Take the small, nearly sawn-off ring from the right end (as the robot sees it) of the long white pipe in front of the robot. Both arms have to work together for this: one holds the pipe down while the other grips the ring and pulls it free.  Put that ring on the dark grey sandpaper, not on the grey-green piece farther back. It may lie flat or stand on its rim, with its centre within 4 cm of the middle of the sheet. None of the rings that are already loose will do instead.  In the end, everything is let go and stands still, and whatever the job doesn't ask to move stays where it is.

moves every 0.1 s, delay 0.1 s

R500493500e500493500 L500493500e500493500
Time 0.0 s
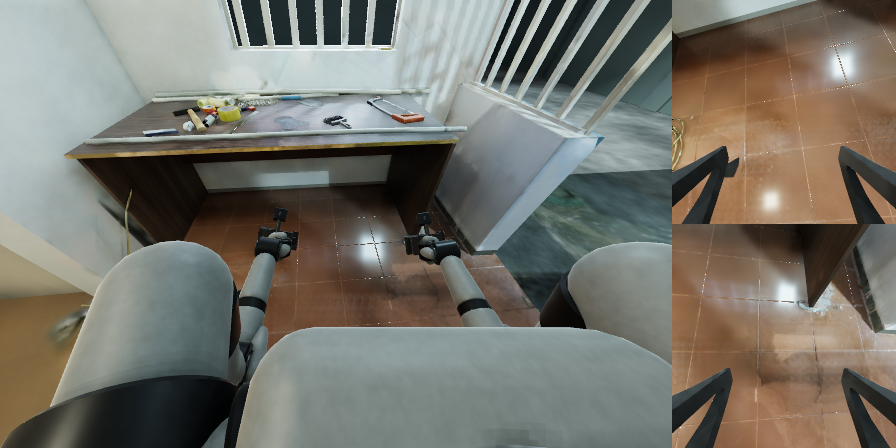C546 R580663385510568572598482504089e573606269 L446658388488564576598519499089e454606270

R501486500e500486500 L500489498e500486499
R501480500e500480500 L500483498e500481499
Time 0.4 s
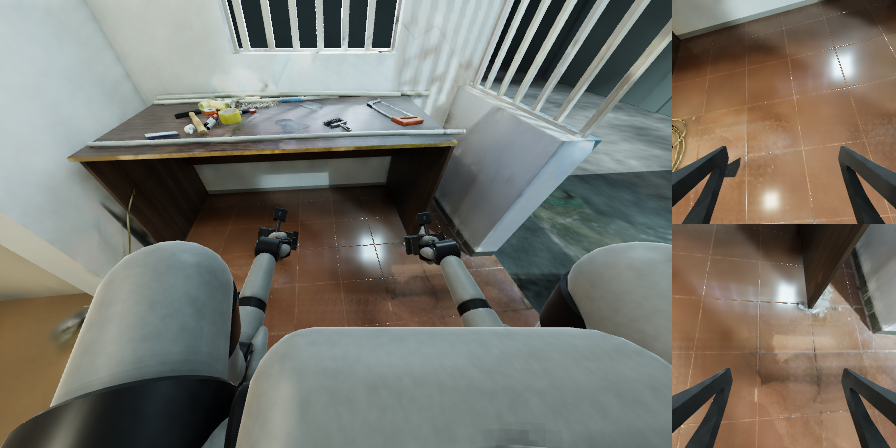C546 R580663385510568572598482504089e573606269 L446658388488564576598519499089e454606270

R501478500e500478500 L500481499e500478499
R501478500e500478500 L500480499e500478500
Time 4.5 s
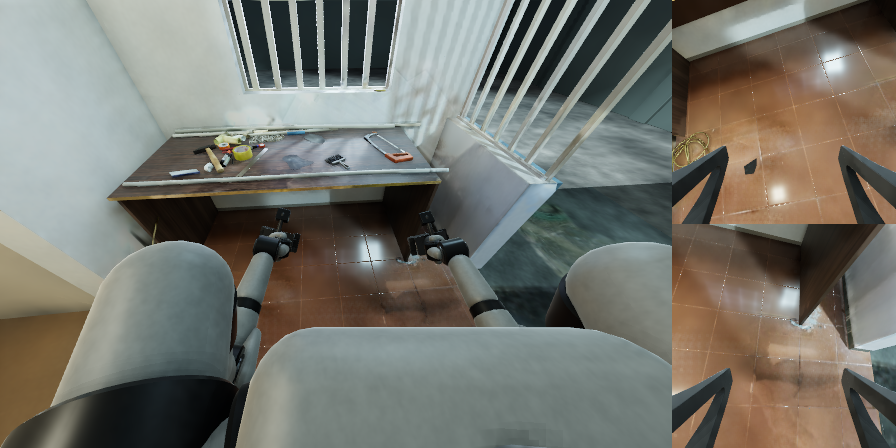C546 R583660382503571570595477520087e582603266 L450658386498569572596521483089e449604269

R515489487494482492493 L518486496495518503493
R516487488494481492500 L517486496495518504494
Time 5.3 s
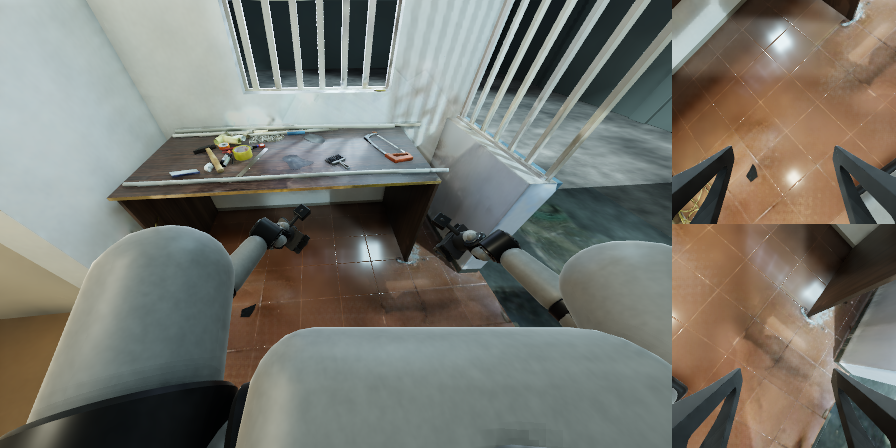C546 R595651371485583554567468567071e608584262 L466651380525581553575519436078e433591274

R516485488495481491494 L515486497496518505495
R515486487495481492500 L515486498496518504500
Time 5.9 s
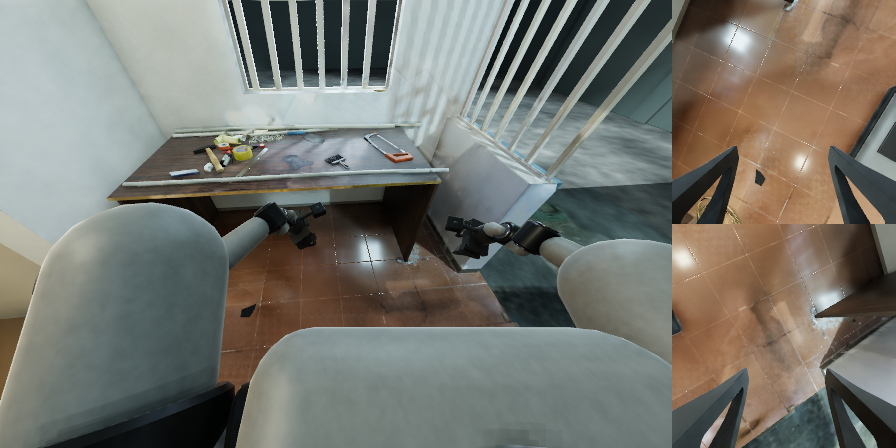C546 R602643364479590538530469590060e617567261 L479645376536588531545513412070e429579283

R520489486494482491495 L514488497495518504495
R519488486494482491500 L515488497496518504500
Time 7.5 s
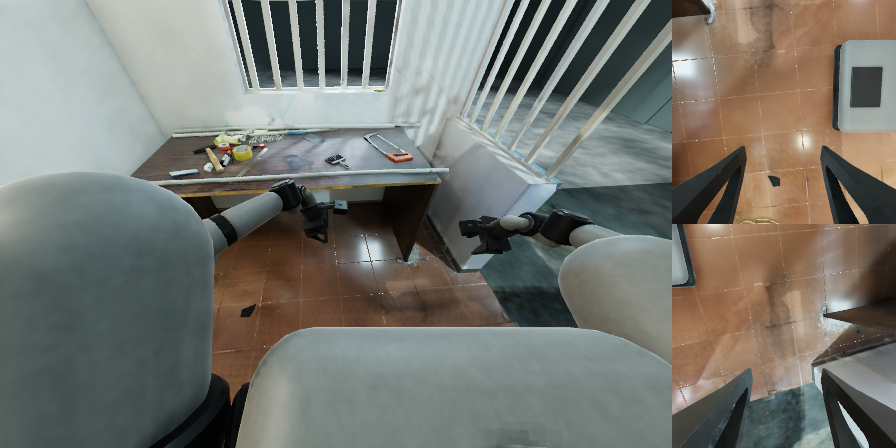C546 R609639359482594527507474596056e619560262 L491638371536593500500500400060e433568293

hold
L501499501
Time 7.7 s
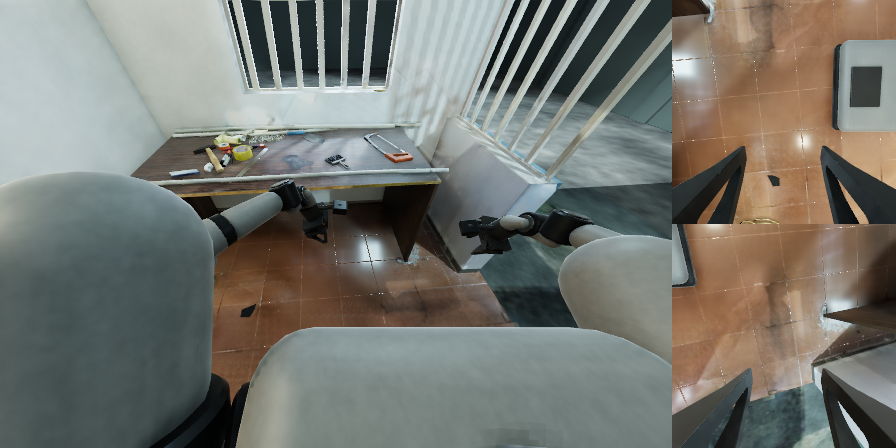C546 R609639359482594527507474596056e619560262 L491638371536593500500500400060e433568294

hold
hold
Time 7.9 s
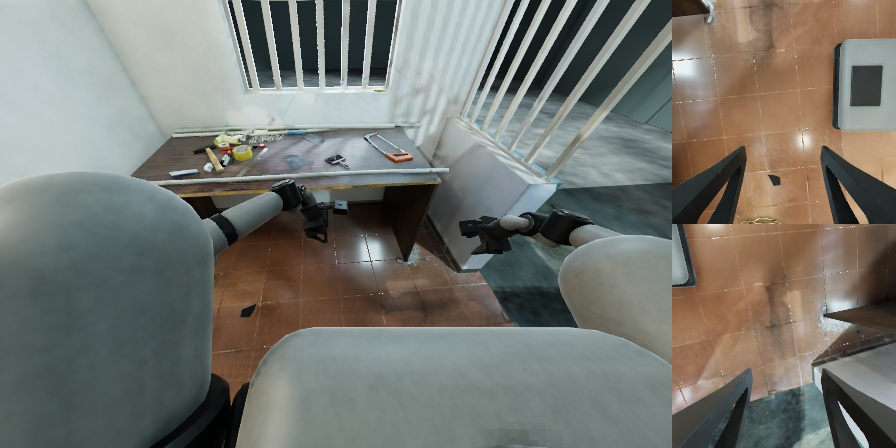C546 R609639359482594527507474596056e619560262 L491638371535594500500500400060e433568294

hold
hold
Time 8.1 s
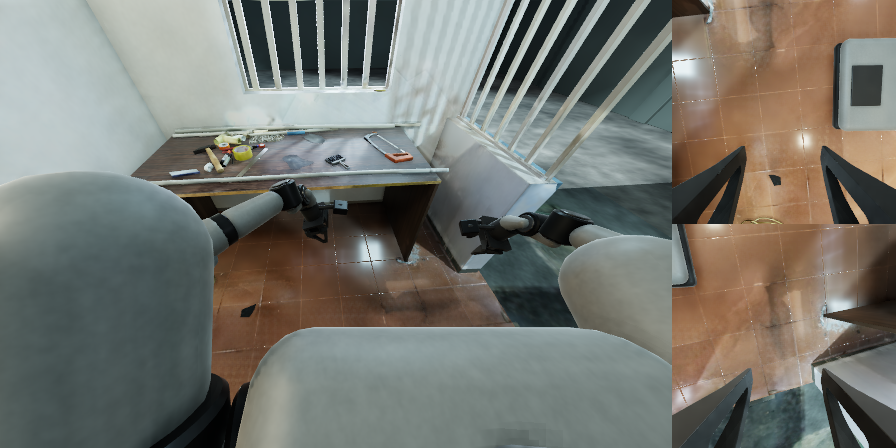C546 R609639359482594527507474596056e619560262 L491638371535594500499500400060e433568294

B504498501
B509496501
B513493501
B516492502
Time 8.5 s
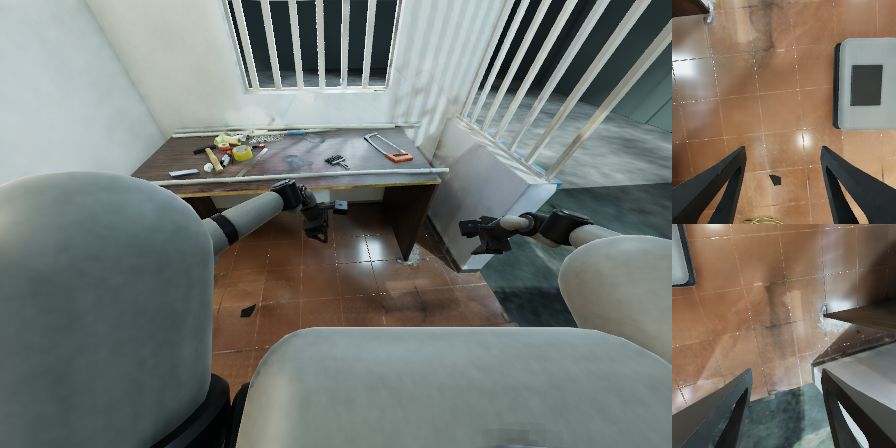C546 R609639359482595527507474596056e619560262 L491638371535594500499500400060e433568294

B517491502
B518491502
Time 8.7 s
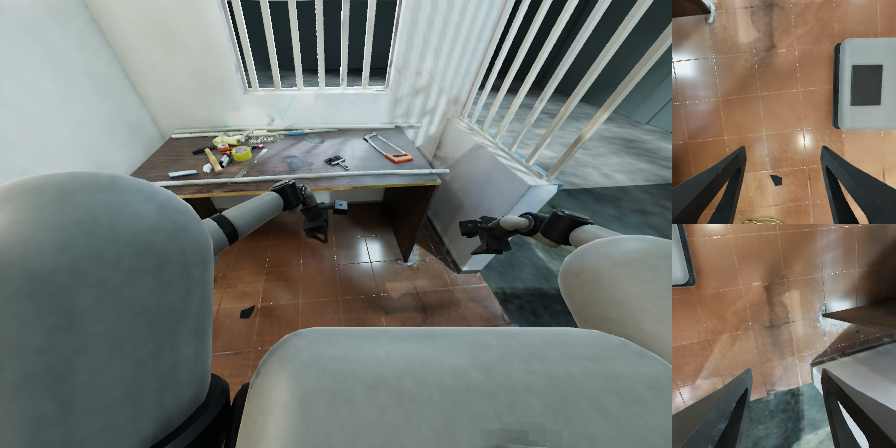C546 R609639359482595527507474596056e619560262 L491638371535594500499500400060e433568294

B518491502
B518491502
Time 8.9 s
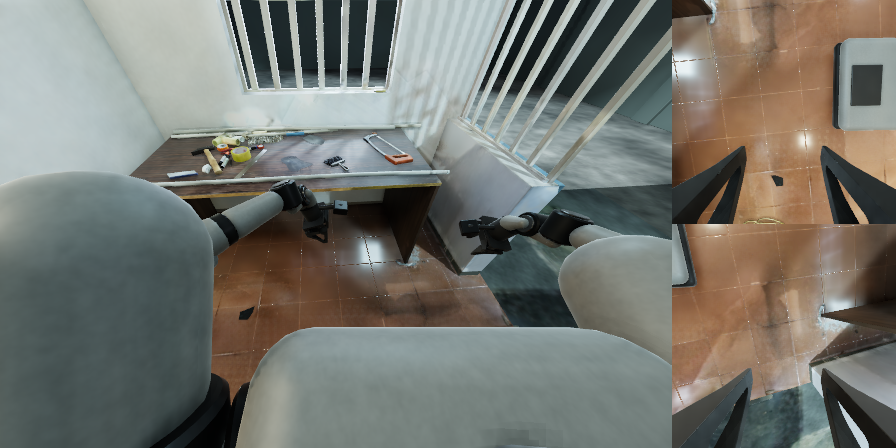C546 R609639359482595527507474596056e619560262 L491638371535594500499500400060e433568294

B518491502
B518491502
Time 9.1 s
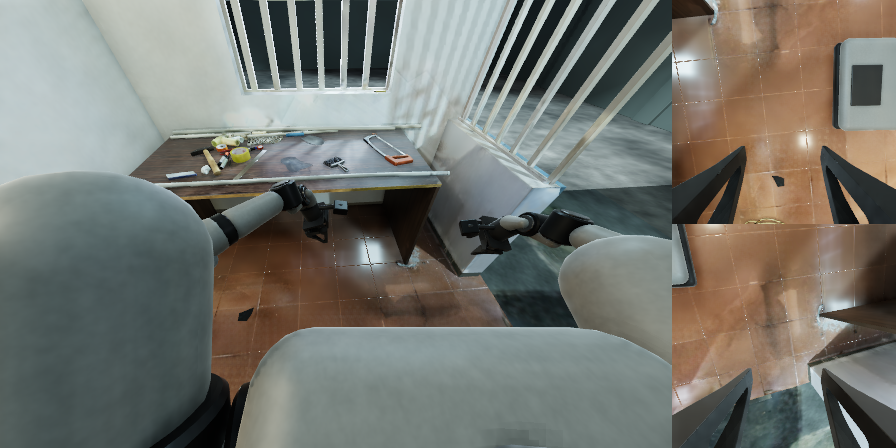C546 R609639359482595527507474596056e619560262 L491638371535594500499500400060e433568294

B517491502
B517491502
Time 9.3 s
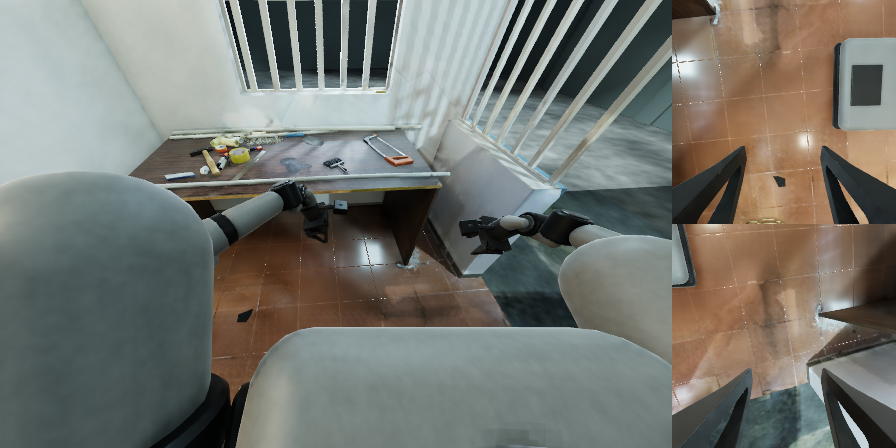C546 R609639359482595527507474596056e619560262 L491638371535594500499500400060e433568294

B517491501
B518491501
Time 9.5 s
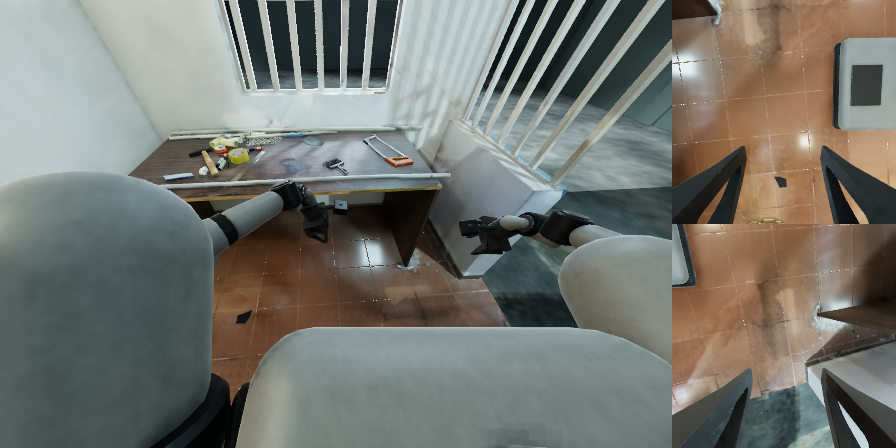C546 R609639359482595527507474596056e619560262 L491638371535594500499500400060e433568294

B518491502
B518491502
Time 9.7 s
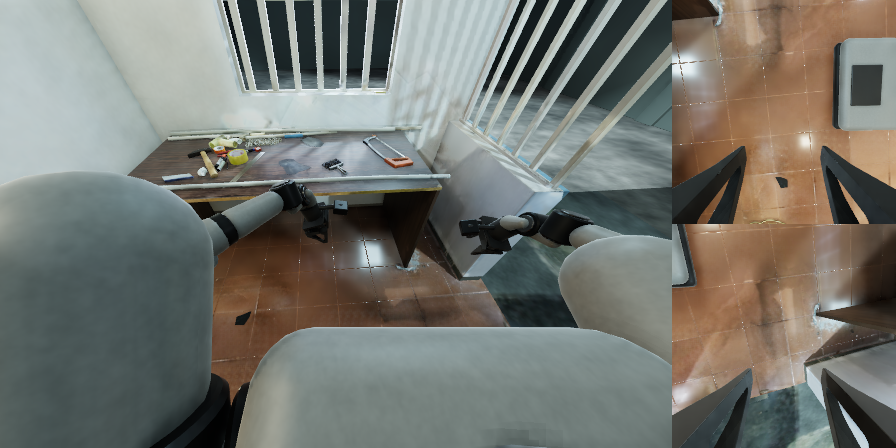C546 R609639359482595527507474596056e619560262 L491638371535594500499500400060e433568294

B518491502
B518491502
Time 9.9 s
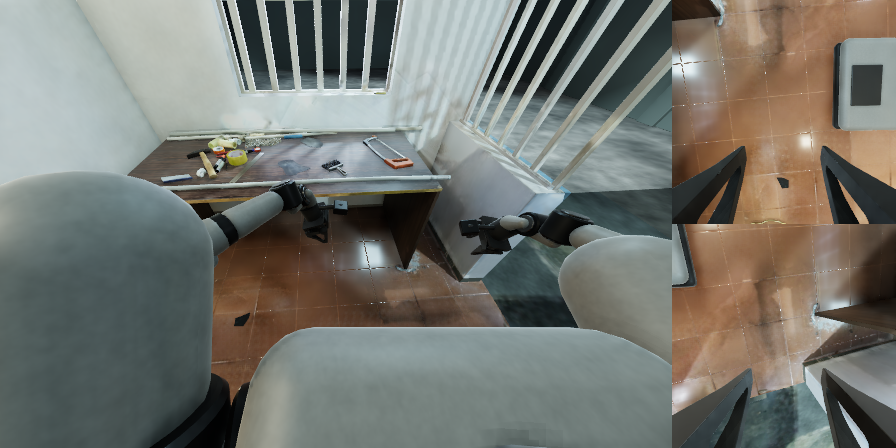C546 R609639359482595527507474596056e619560262 L491638371535594500499500400060e433568294

B517491502
B517491502
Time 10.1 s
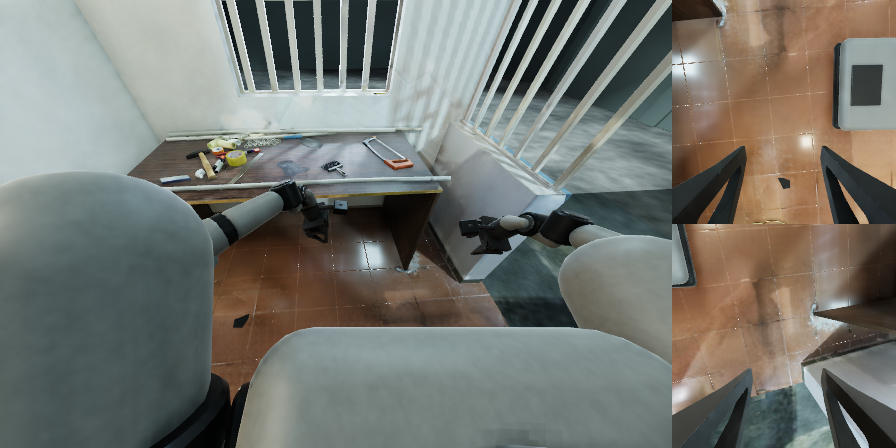C546 R609639359482595527507474596056e619560262 L491638371535594500499500400060e433568294

B517491502
B518491502
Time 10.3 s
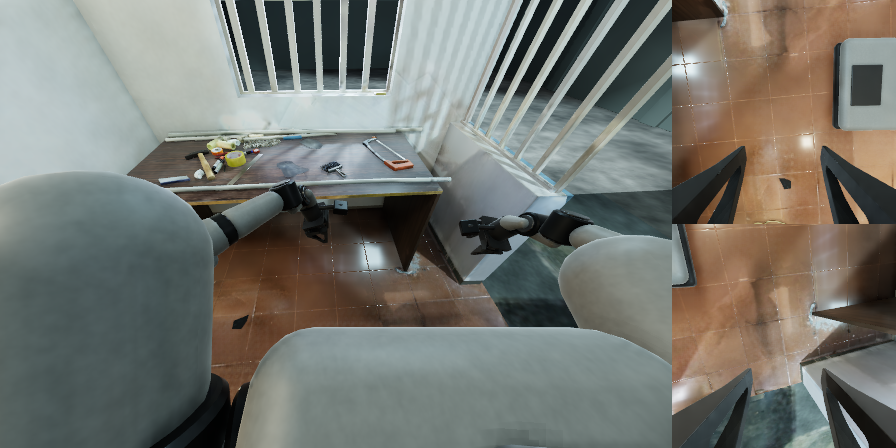C546 R609639359482595527507474596056e619560262 L491638371535594500499500400060e433568294

B518491502
B518491501
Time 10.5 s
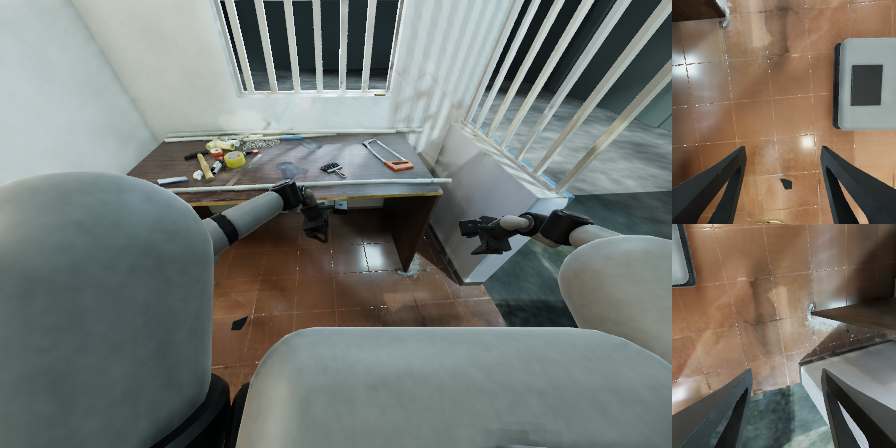C546 R609639359482595527507474596056e619560262 L491638371535594500499500400060e433568294

B518491501
B518491502
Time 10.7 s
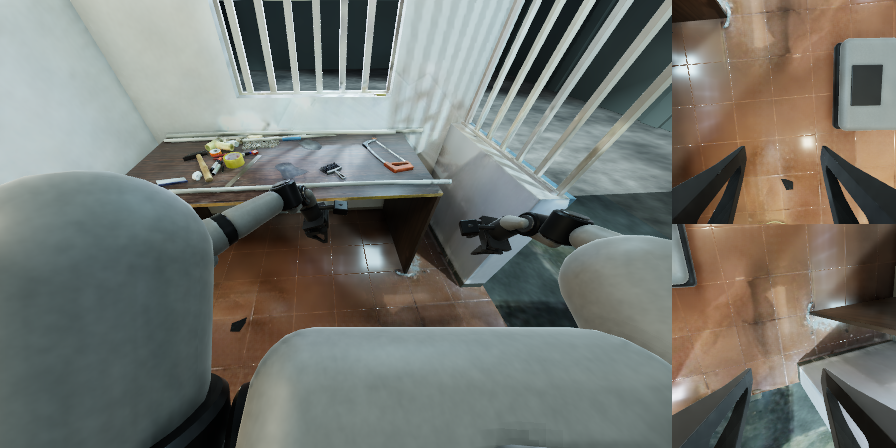C546 R609639359482595527507474596056e619560262 L491638371535594500499500400060e433568294

B517491502
B517491502
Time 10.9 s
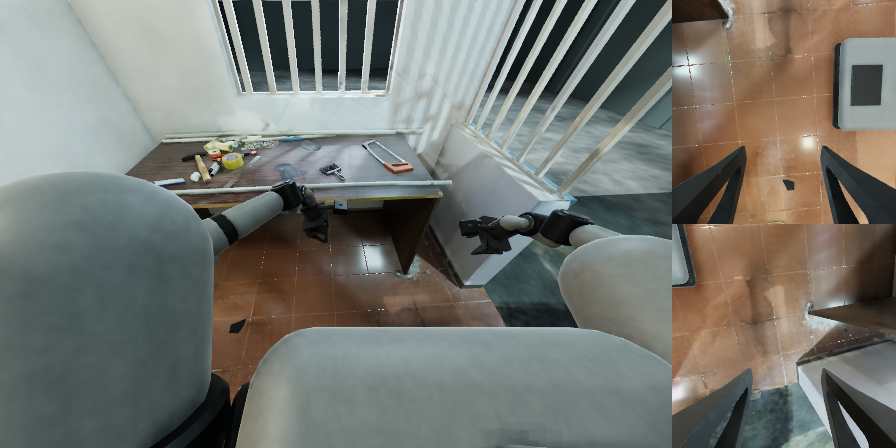C546 R609639359482595527507474596056e619560262 L491638371535594500499500400060e433568294

B517491502
B518491502
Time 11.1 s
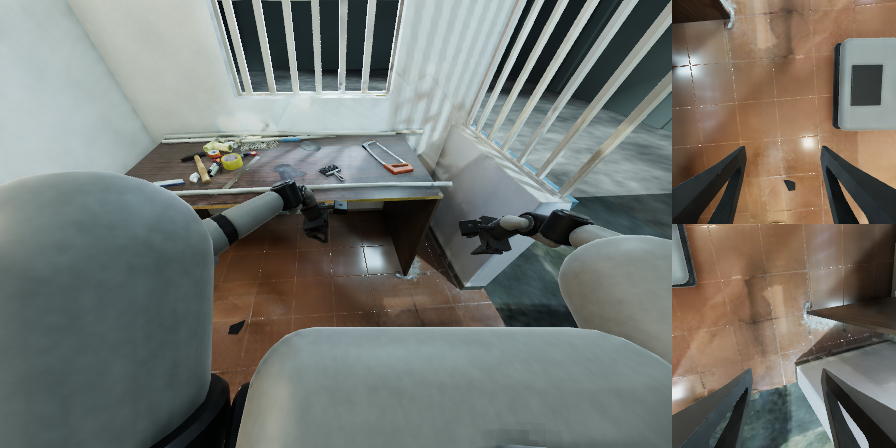C546 R609639359482595527507474596056e619560262 L491638371535594500499500400060e433568294

B518491502
B518491502
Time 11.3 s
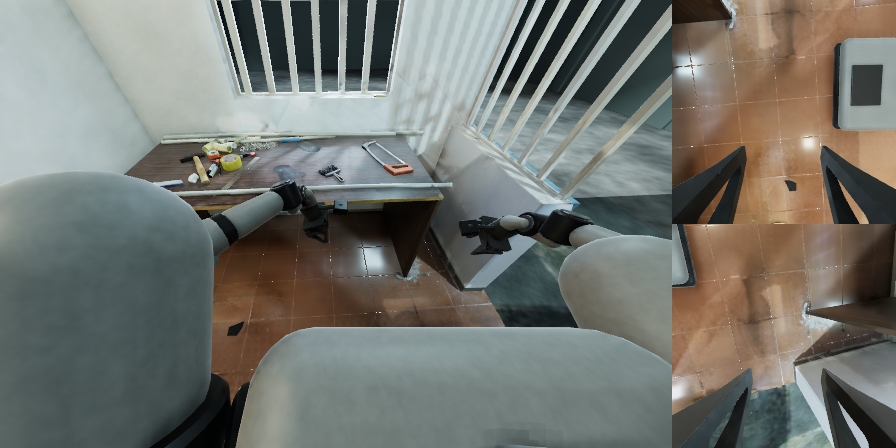C546 R609639359482595527507474596056e619560262 L491638371535594500499500400060e433568294

B518491502
B518491502
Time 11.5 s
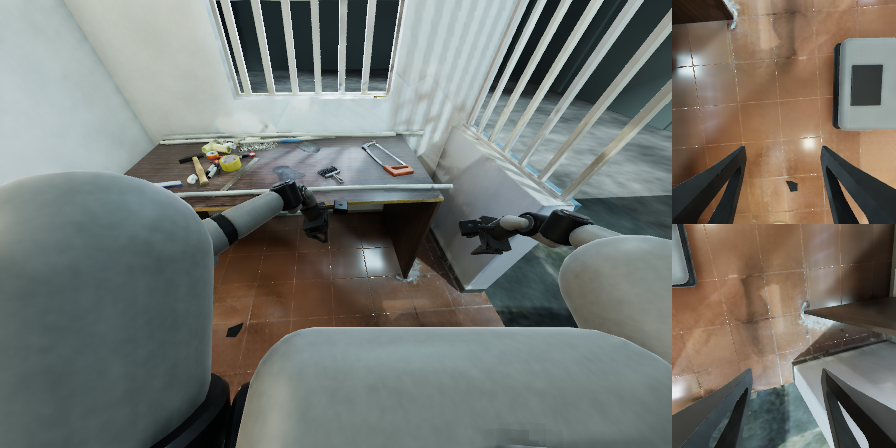C546 R609639359482595527507474596056e619560262 L491638371535594500499500400060e433568294

B517491501
B517491501
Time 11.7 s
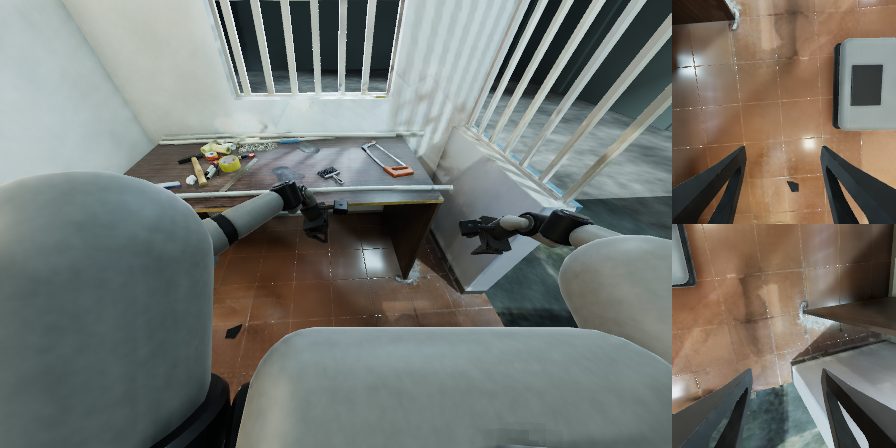C546 R609639359482595527507474596056e619560262 L491638371535594500499500400060e433568294

B517491502
B518491502
